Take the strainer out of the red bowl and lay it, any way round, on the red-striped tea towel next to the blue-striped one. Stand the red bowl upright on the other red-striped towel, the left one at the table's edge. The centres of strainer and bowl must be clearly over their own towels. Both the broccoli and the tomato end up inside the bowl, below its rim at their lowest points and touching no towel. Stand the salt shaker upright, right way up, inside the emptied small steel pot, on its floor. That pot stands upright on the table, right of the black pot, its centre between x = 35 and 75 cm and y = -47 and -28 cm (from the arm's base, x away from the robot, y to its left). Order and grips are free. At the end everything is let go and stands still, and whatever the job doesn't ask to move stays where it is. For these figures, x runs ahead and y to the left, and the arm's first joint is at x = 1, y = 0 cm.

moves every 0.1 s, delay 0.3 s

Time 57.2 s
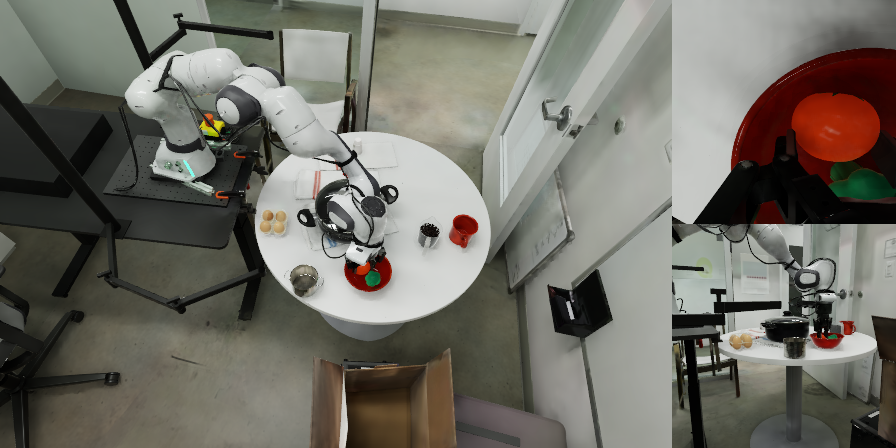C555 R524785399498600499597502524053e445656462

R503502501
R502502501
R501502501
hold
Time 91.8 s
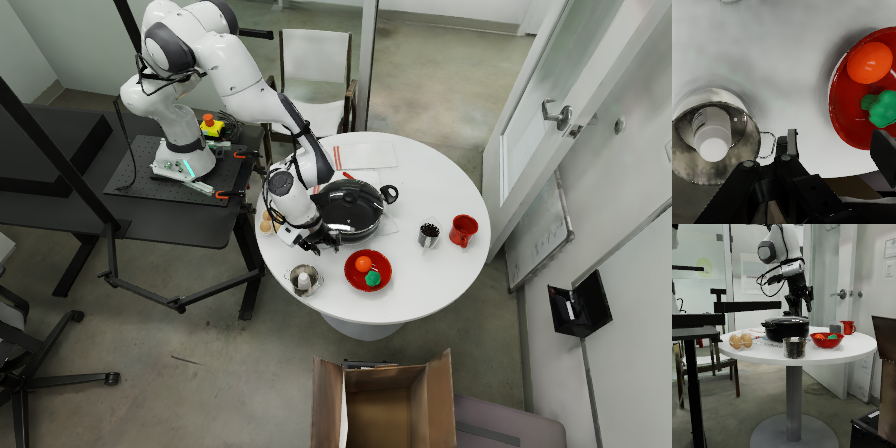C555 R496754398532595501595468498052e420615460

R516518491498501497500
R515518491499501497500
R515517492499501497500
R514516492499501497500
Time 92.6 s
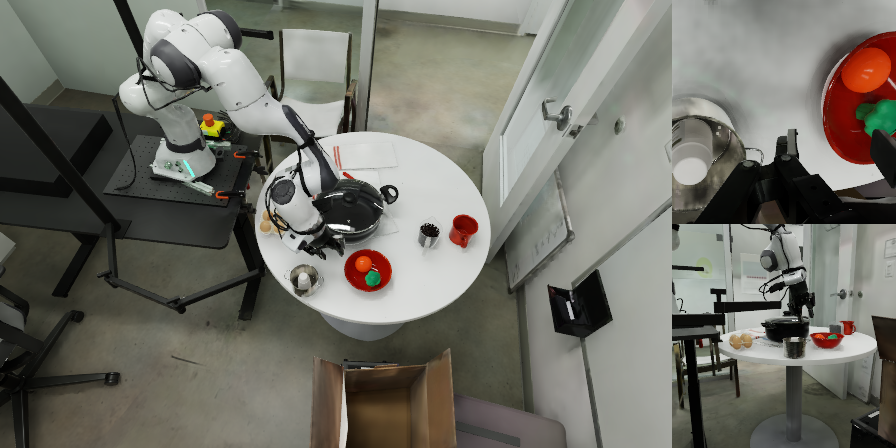C555 R500760399536593501593464500052e422620455

R510508492
R508508493
R505507495
R503504497
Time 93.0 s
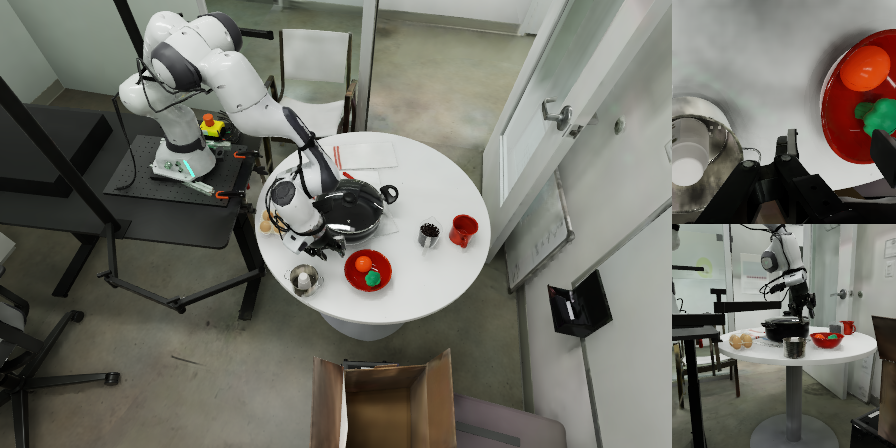C555 R501761398537593501593463500052e422621455

R501501499
hold
R500497501
R499497501
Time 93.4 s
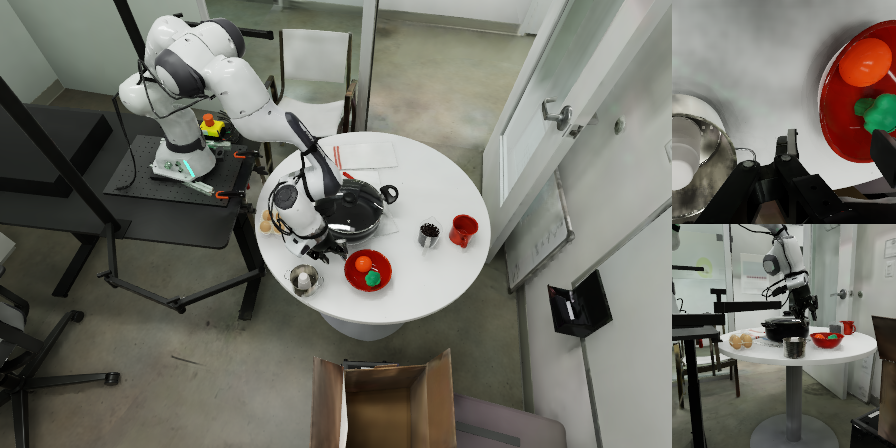C555 R502763396537593500593463499052e423623453

R498498501
R498498501
R498498501
R498498502
R498498502
R498498502
R498498502
R498498502
R498499502
R498499502
R498500502
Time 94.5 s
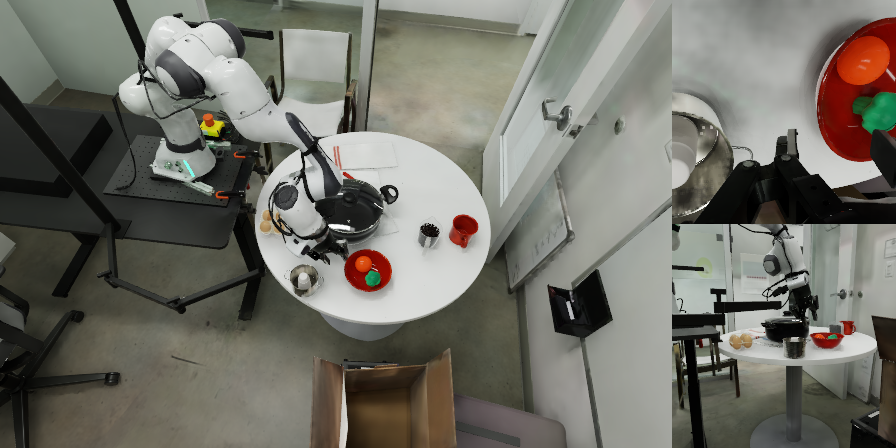C555 R503763396538593500593462499052e423624453

R498500502
R499500501
hold
hold
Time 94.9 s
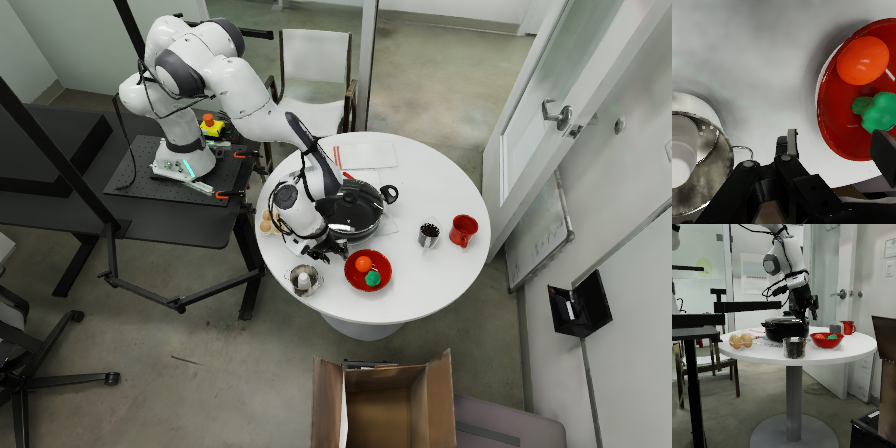C555 R503763396538593500593462499052e423623453

R506513500500500500479
R512526499500500500479
R512526499500500500482
R517534496499500500492
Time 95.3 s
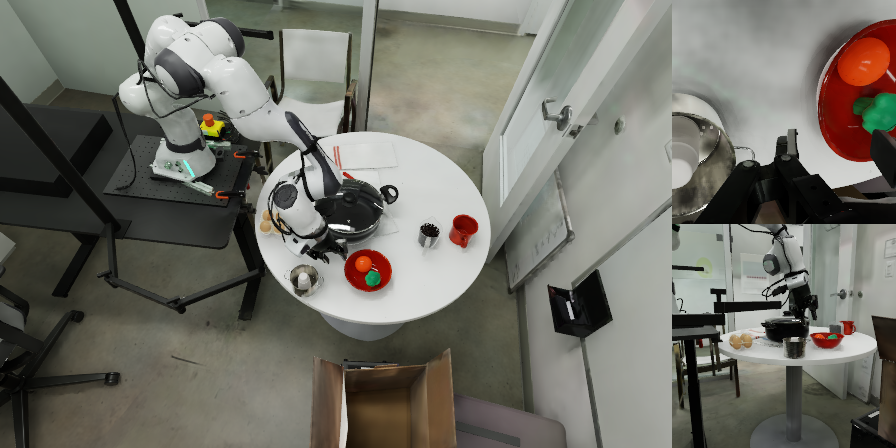C555 R502763396538593500593462499052e423623453

R520535492
R521533490
R520531490
R519528490
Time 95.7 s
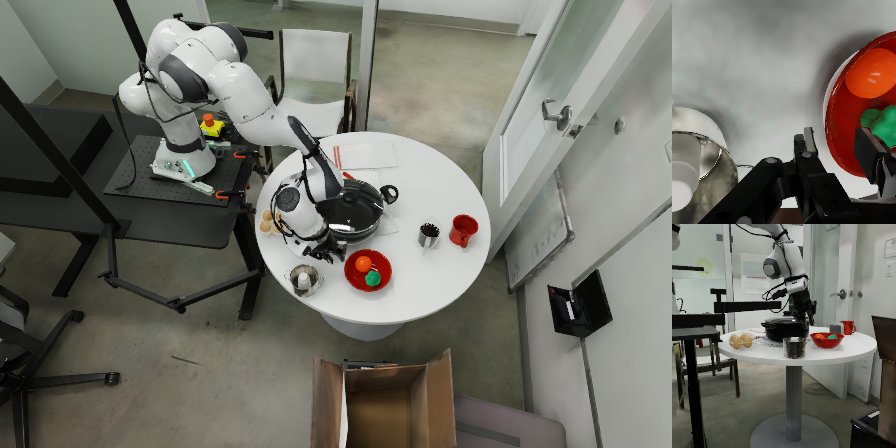C555 R503768398537593501593463499030e425626452

R518525490
R516520491
R514519492
R512518493
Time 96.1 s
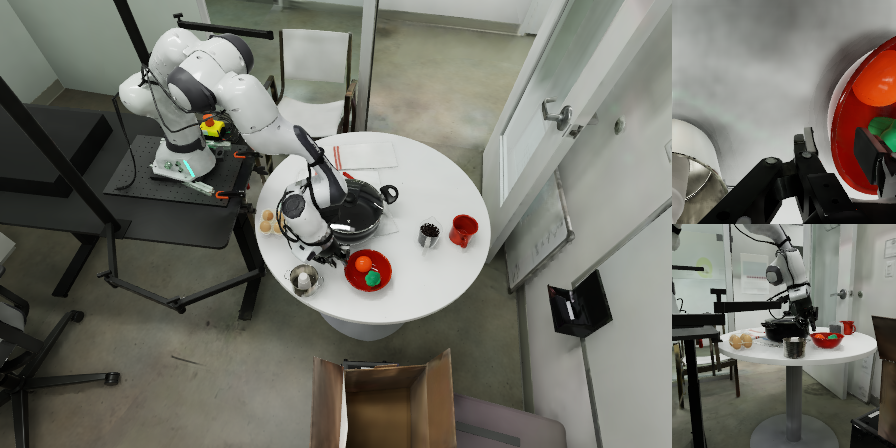C555 R505774398537593501593463499030e428631450

R511518494
R510519494
R510519494
R510517494
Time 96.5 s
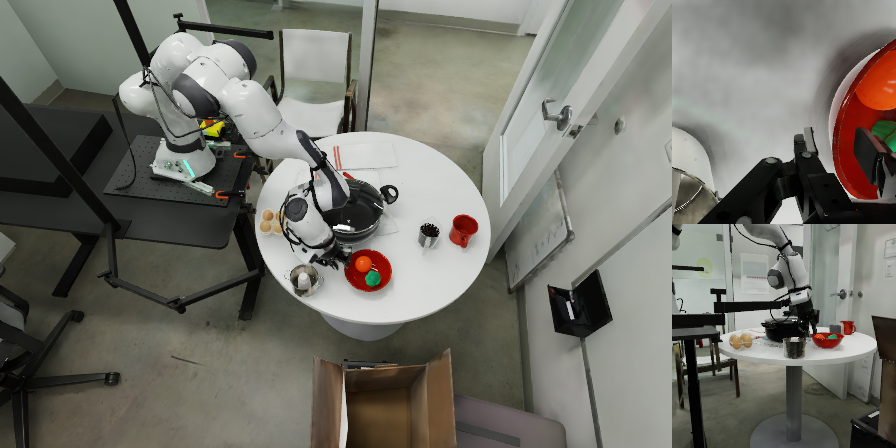C555 R507777398537593501593463499030e429635449

R510514493
R509512493
R509510493
R508509493
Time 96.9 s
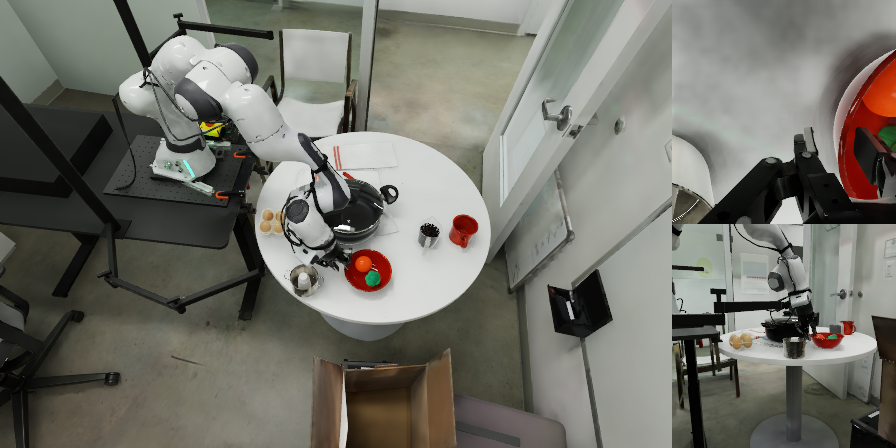C555 R507780398536593501593464499030e430637449

R508509493
R507509494
R505507496
R503504498
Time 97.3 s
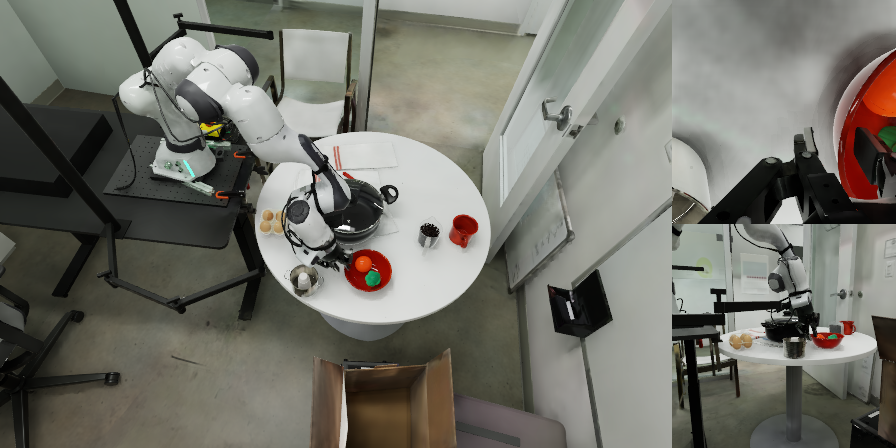C555 R508780398537593501593463499030e430638448

R502501499
hold
R500497500
R499498501
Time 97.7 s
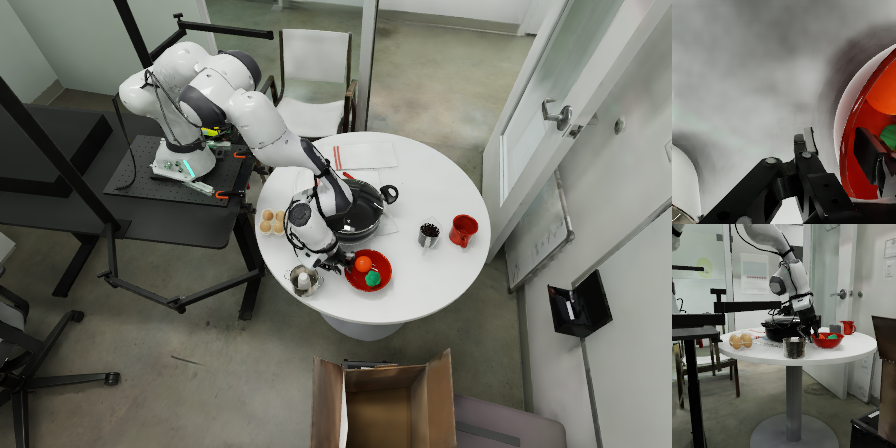C555 R510783397537593499593463499030e431641448

R498498502
R498498502
R498498502
R498498502
R498498502
R498498502
R498498502
R498498502
R498498502
R498499502
R498499502
R498499501
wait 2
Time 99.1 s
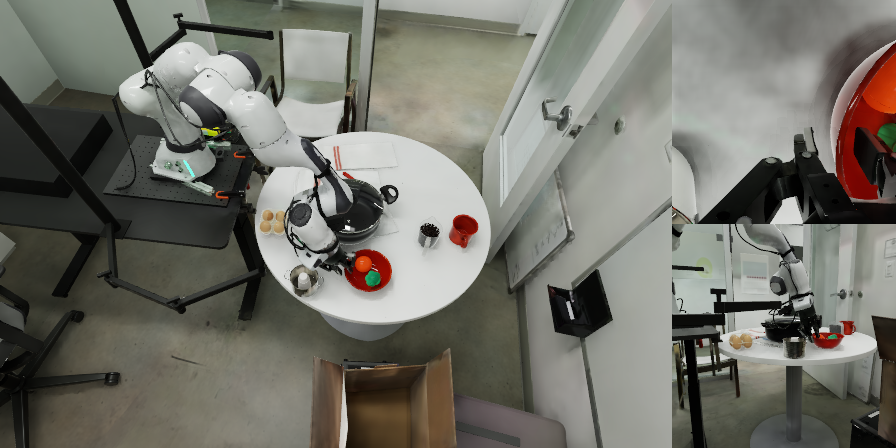C555 R510783396538593499593462499030e431641448

R499500500501501500470
R500501500501501500470
R500501500501500500474
R500501499500500500484
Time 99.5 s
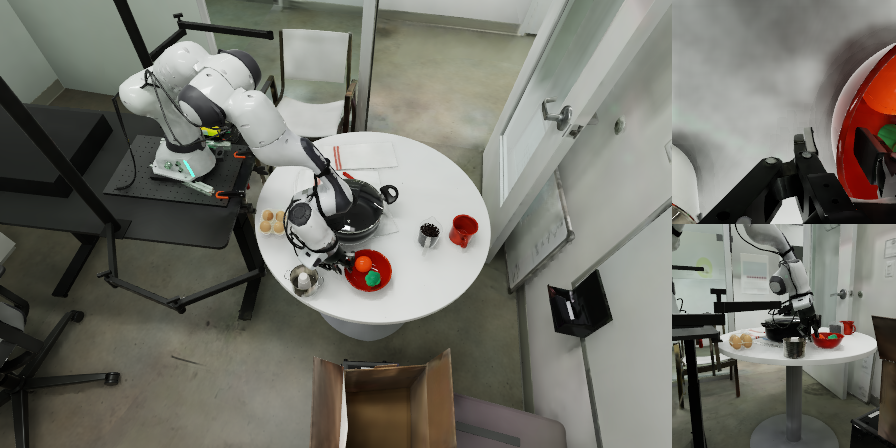C555 R510782397537593499593463499028e431640448

R500501500501500500493
R499502500
R499502500
R499502500
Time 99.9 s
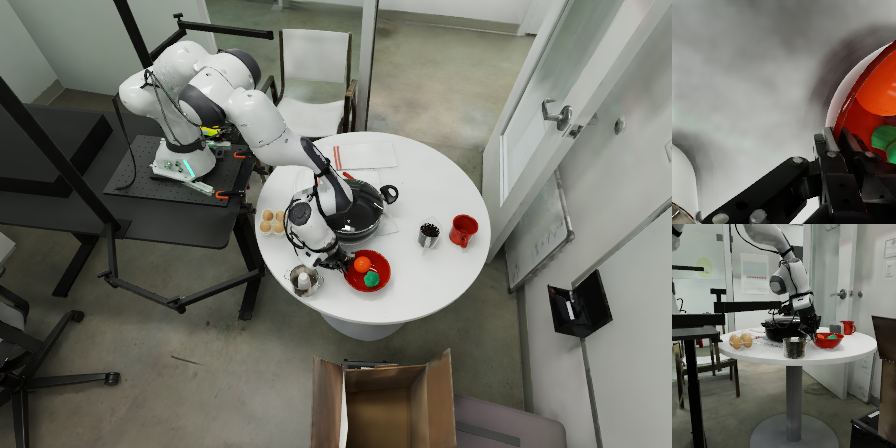C555 R510782397538593499593462499004e431640448

R499502500
R499502500
R499502500
R500502500
R500496500
R500490500
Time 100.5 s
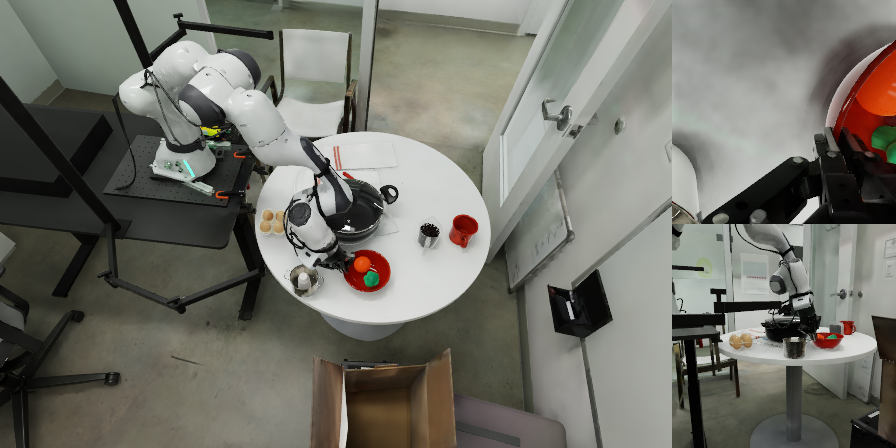C555 R510782397538593500593462499004e431640448

R500482500
R500475499
R501462499
R502452500
